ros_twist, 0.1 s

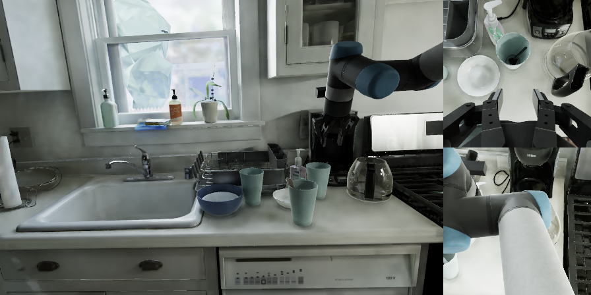R 618 -88 247, 30 -25 -92, -54 -84 5, 41. Camera 61 629 426, 86 -47 -22, -49 -87 -5

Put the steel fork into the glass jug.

twist: {linear: {x: 0.014, y: 0.252, z: -0.037}, angular: {x: -0.13, y: -0.08, z: -0.49}}
gripper: {position: 0.043}
